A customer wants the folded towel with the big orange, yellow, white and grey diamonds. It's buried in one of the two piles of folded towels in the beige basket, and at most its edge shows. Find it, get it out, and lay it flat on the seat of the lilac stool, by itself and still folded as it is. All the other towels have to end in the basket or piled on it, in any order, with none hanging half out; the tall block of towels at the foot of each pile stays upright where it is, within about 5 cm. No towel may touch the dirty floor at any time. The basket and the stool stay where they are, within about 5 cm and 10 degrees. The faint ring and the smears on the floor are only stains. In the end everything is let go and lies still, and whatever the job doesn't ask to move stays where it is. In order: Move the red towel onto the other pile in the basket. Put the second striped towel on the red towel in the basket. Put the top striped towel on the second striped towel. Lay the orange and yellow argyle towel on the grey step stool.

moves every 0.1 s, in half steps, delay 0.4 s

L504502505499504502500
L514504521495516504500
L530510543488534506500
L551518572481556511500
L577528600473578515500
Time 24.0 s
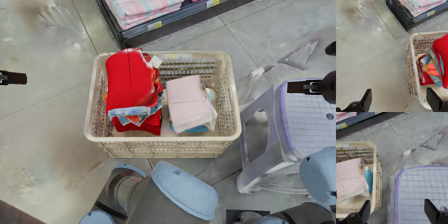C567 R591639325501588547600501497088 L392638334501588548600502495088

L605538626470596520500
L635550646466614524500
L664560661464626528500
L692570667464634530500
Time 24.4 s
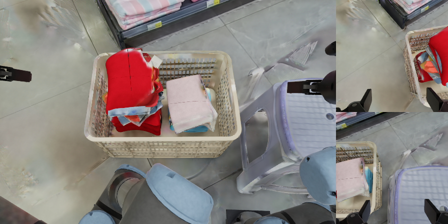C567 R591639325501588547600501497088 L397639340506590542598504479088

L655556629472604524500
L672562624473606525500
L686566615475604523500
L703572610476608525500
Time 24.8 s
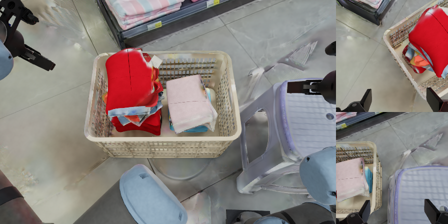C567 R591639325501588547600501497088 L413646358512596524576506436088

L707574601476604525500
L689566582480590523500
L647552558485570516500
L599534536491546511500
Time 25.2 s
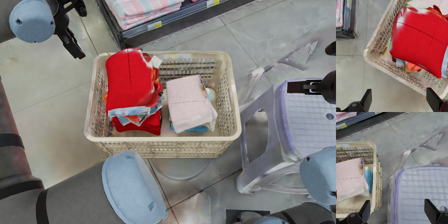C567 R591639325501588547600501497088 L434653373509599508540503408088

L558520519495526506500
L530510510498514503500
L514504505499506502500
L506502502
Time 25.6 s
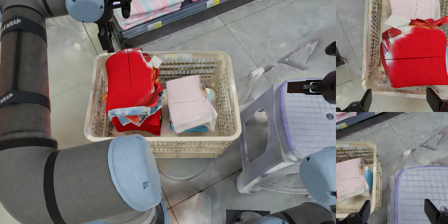C567 R591639325501588547600501497088 L455661382502600498505498400088

hold
hold
R499500502
R494502505500502503500
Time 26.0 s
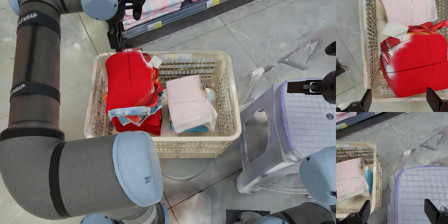C567 R591639325501588547600501497088 L459662383500600497499497400088

R484502511500506507500
R472504516499510512500
R459508524498516516500
R447508530497520520500
R435510536496524525500
R423512542494528528500
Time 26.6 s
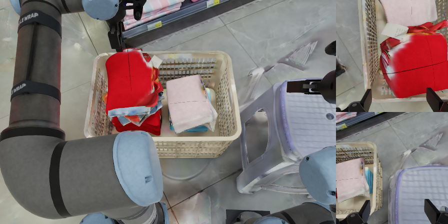C567 R591639326500588547600502496088 L459662383500600497499497400088

R412514546493532532500
R401516547490536535500
R391520547489540537500
R381522547485544539500
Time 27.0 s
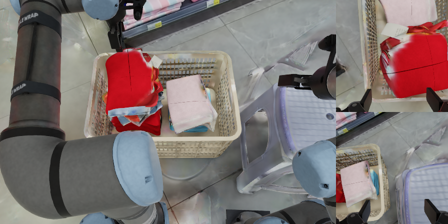C567 R585641329497589546599510488088 L459662383500600497499497400088

R371524547484546541500
R363528544481548541500
R356530540478550541500
R349532535477552543500
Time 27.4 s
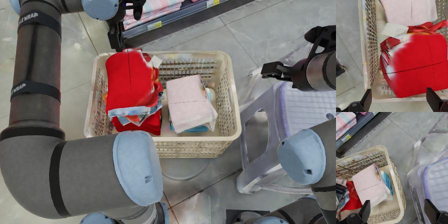C567 R572643335490589544593524471088 L459662383500600497499497400088

R344534532476552542500
R342536525472554539500
R339538520471554538500
R337538511469554537500
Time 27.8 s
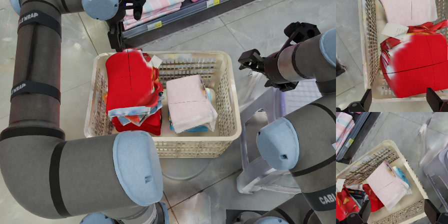C567 R558646340484590540581535453088 L459662383500600497499497400088

R337540506468554536500
R339540500466554534500
R342542492466552532500
R347542489465552529500
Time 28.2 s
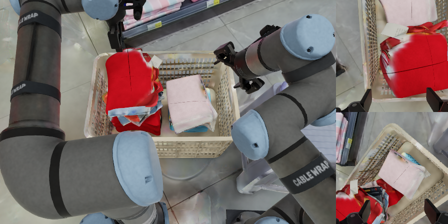C567 R536651343476591533559541430088 L459662383500600497499497400088

R354542484465550526500
R360540478466546522500
R370538476467544520500
R380536473469540517500
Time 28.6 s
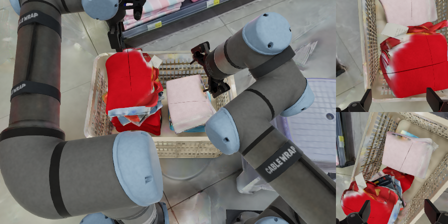C567 R517656343470592526536536414088 L459662383500600497499497400088

R390534473472538514500
R401530474473534512500
R413528476477530510500
R429524478481524508500
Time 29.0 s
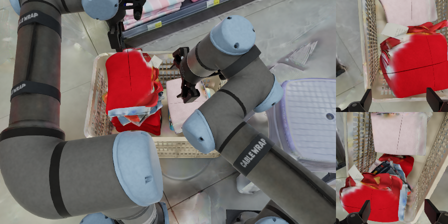C567 R501661341466592520515526405088 L459662383500600497499497400088

R443518482485518506500
R458512486489514504500
R472508491493508502500
R484504495496504502500
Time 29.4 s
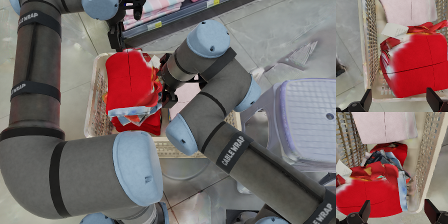C567 R489665338464592515501516401088 L459662383500600497499497400088

R490502497
R496500499
hold
hold
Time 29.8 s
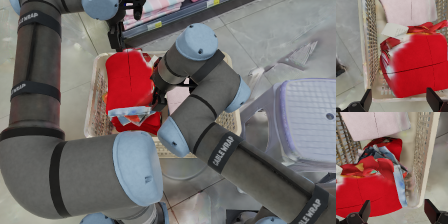C567 R485666336463592513495512401088 L459662383500600497499497400088

hold
R505500509503488500460 L489502494500486500460
R513502520505474496460 L480502490500474500460
R514502521506472495460 L476502489500470500460
R519504527509464495490 L468502486500462500490
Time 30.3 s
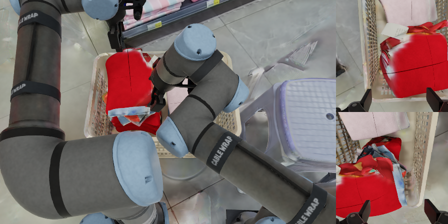C567 R484666336463592512495511401088 L459662383500600497499497400088

R522506530510458493464 L465504483500456500469
R519504527509462495478 L469504484500460500483
R521506531509458495491 L466504482502456501495
R522506534510456493495 L466504479502454501495
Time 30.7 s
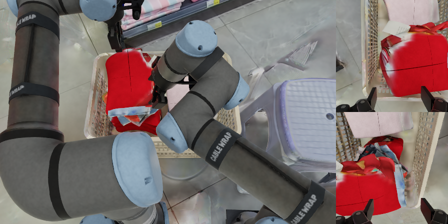C567 R485667338463592511505513401064 L457662382501600497509497400059

R518504529509462495500 L472502481502460501500
R518504532510458493500 L470502477500458500500
R517504533512456494500 L468504476500454500500
R515504529509462495500 L474504478500460500500
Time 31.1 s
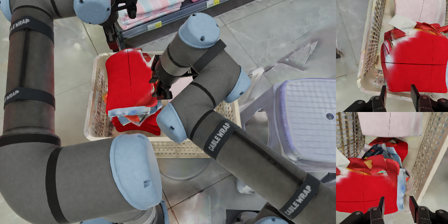C567 R488667342463593508522517404042 L453663380501600497527497404042

R516506532509458495500 L474504475500456500500
R514506534510456493500 L474504472502454501500
R512506530509462495500 L477502475502460501500
R512506534509458495500 L478502470502456501500
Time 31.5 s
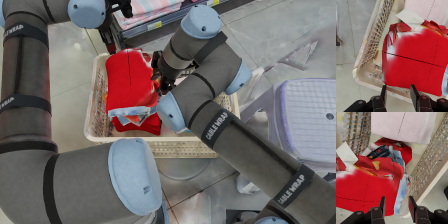C567 R489667345464593507537520409042 L450663378501600497541497409042

R510506536510456493500 L477504467500454500500
R508504532509460495500 L480504470500460500500
R507504533509458495500 L480504467500458500500
R506504535510456493500 L482504464500454500500
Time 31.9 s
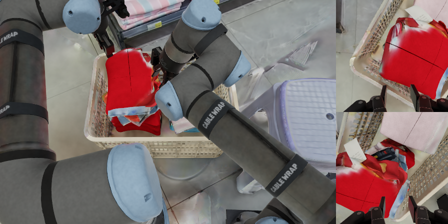C567 R491668349466594504554523419042 L446664374501600498559498419042

R506504532509462495500 L486502469500460500500
R504506534510458493500 L487504465502456501500
R503506535512456494500 L488504463502454501500
R504506531509462495500 L490504467502460501500
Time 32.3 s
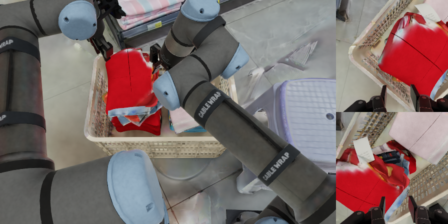C567 R492668353467594502566525429042 L444664371501600498571498429042

R501506531509460495500 L492504464500458500500
R500506533509458495500 L492504464500458500500
R500504530509460495500 L494504465500460500500
R498504532509462495500 L496502466500460500500
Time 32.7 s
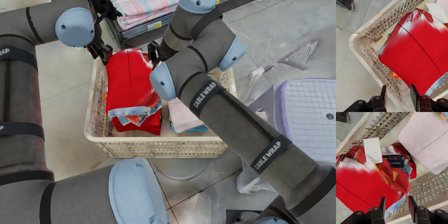C567 R492669357469595501578526443042 L443664367501600499582498443042

R498504529509464495500 L499502469500462500500
R496504528509466495500 L500502470500464500500
R497504523509468495500 L501502473500468500500
R499504522506472495500 L502502474502470501500
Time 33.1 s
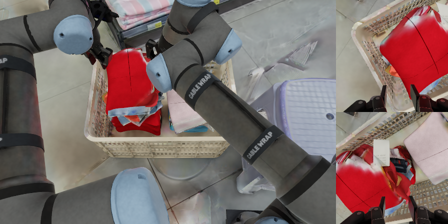C567 R492669361471596499588526460042 L442665362501600499592499460042

R498504519506474495500 L501502476502474501500
R498504519505476496500 L501502478502476501500
R498504516505478496500 L503502480499478502500
R498504516505480496500 L502502481499480502500
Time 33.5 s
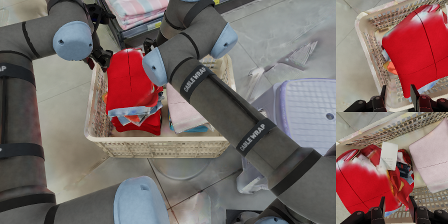C567 R491670364473596499593526474042 L442665359501600499597499474042

R497504513505482496500 L501502483499480502500
R499502512504486498500 L501502486500484500500
R500502510502486497500 L503502487500486500500
R498502509502488497500 L501502488500488500500
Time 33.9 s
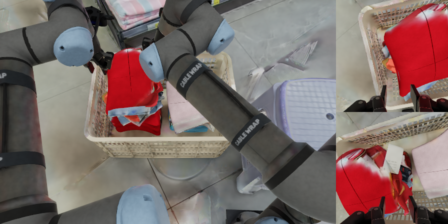C567 R490670366474597499595525483042 L442665356501600500599499484042

R500502507502488497500 L501502488500488500500
R500502507502488497500 L500502490500488500500
R500502507502490497500 L502502491500488500500
R500502507504490498500 L502502491500490500500
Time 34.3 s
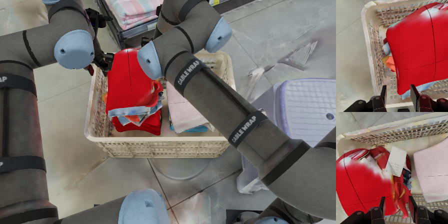C567 R490670368475597499596525490042 L443665354500600500600499490042

R500502507503490500500 L502502491500490500500
R500502507503490500500 L502500491500490500500
R500502507501490498500 L502500491500490500500
R500502507501490498500 L502500491500490500500
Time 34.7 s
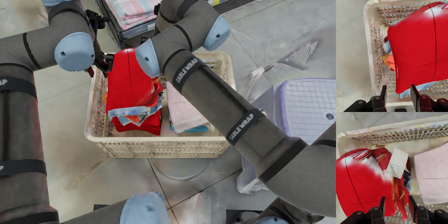C567 R490670369476597499597524494042 L443666353500600500600500495042

R500502507502492497500 L502502491500490500500
R501502506502492497500 L502502491500490500500
R501502506502492497500 L500502490500490500500
R499502504501492498500 L500500493500492500500
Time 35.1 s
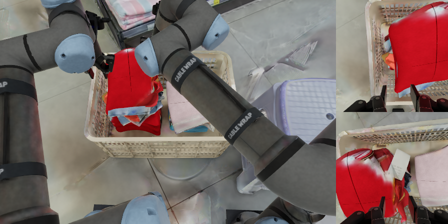C567 R489670369476597499597524498042 L443666352500600500600500498042

L498500496
hold
hold
hold
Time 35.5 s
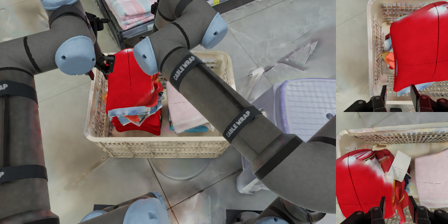C567 R489671370477597499597523502042 L443666351500600500600500503042

hold
hold
R501512498 L501512498
R500524500 L501524498
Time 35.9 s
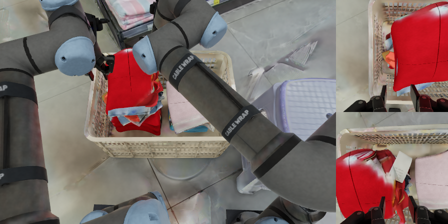C567 R489671371477597499597523504042 L443666351500600500600500504042

R498536499 L501534498
R498544499 L501540498
R496546499 L500544500
R494548498 L500546500
R491548498 L500548500
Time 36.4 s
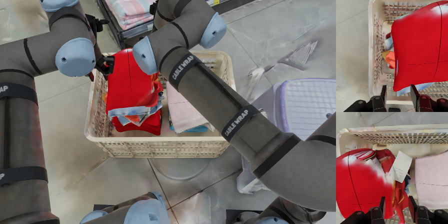C567 R489672371478597498597522504042 L443668351500600500600500505042

R491548498 L500548500
R491544498 L502544501
R491540498 L502540501
R493530500 L500528503
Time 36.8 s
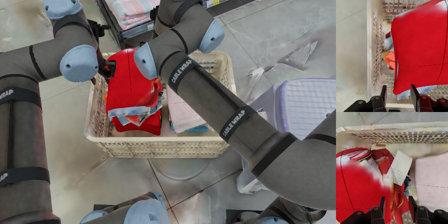C567 R489678371478597498597523504042 L443673351500600500600500505042

R494520498 L500520503
R497514498501500498460 L500512503502500501460
R497510498501500498460 L502506501502500501460
R497508498501500498460 L500504500502500501460
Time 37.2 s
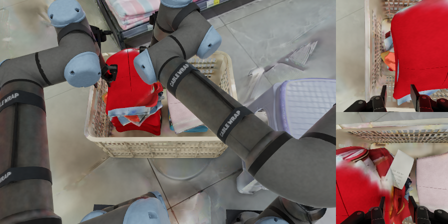C567 R488682371477597499597523504042 L443678351500600500600500505042

R500506497
R500506497500500500467 L500500500500502500472
R502506497498500499477 L498500499499502502486
R502504497498500499482 L498500499499500502491
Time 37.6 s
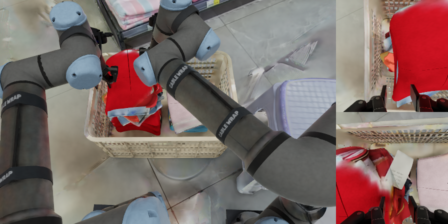C567 R487683371477597499597523504033 L443679351500600500600500505029

R501504498500500500484 L500500500500500500491
R500504497500500500486 L500500500500500500491
R500502497500502500488
R500502497500502500489
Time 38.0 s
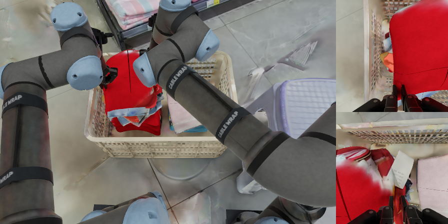C567 R487684371477597499597523505014 L443679351500600501600500504010

R500502497500502500489
hold
hold
hold
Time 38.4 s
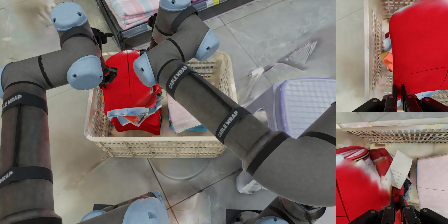C567 R487684371477597499597523504011 L443679351500600500600500504010

hold
R498490499 L500488500
R497478498 L500476500
R497466498 L502464501
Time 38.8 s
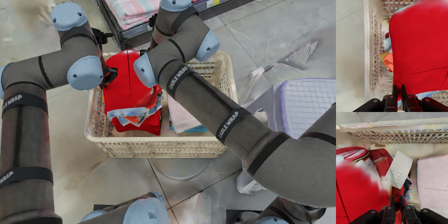C567 R487684371477597500597523504011 L443679351500600501600500504010

R497460498 L502458501
R497454498 L502454501
R497450498 L502452501
R497448498 L502450501
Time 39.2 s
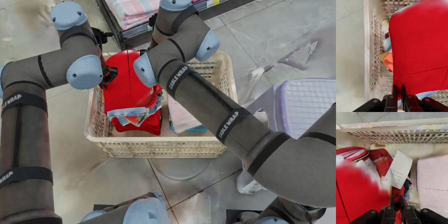C567 R487683371478597499597522504011 L443678351500600500600500504010

R497448498 L502452501
R498460499 L502464501
R498472499 L502476501
R498482499 L500486500
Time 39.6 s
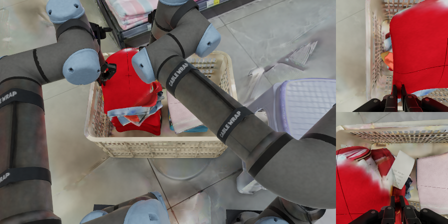C567 R487678370478598499597522504011 L443672351500600500600500504009

R498488499 L500492500
R498490499 L500496500
R500494500
R500496500
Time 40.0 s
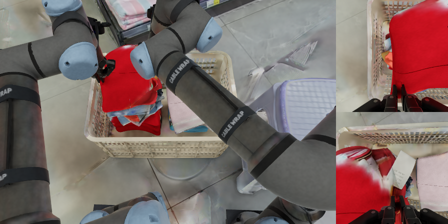C567 R487674370478598499597522504011 L444669351500600500600500504009

hold
hold
hold
hold
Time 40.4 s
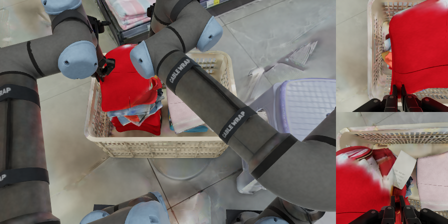C567 R487673370478597499597522504011 L444668351500600501600500504009

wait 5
R512498501 L511498499
R523494500 L523498500
R534490501 L534498501
R540486500 L539498502
R543484500500500497490 L542498502498502499492
R546482500 L543498503
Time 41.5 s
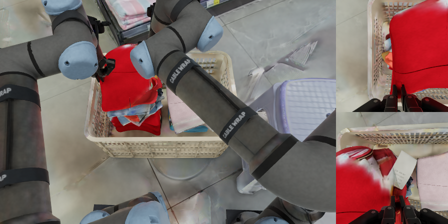C567 R487673370478597500597522504011 L444668351500600501600500504009

R546482500 L545498504
R546482500 L545498504
R547484501 L545496504501502498491
R547486501 L546498503
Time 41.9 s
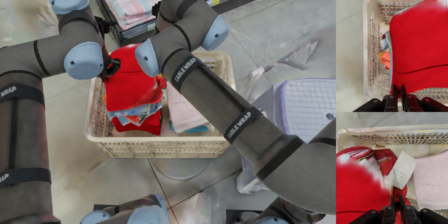C567 R492671370478598499597522504010 L449668351500600500600500504009

R550486501500502497490 L548498504
R547488501 L545498504
R548490499 L546498505500500497491
R550492501 L548498504
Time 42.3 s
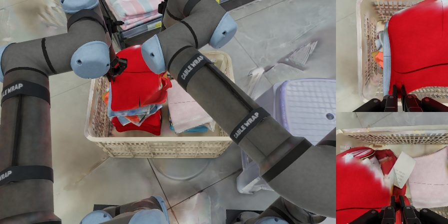C567 R497670370479598499598521504010 L454668351500600500600500503009

R550492501 L549498505
R548494499 L548498504500500497492
R548494499500502497490 L548498504
R548496499 L548498504
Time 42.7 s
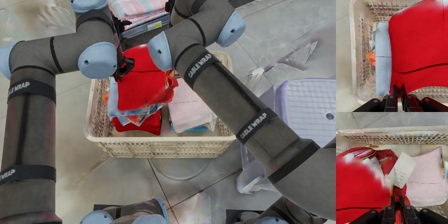C567 R502669371480598499598520503010 L459668351501600500600499503009

R551498499 L549498505501502498492
R548498499 L548498504
R550498501 L549498505
R550498501 L549498505502502497492
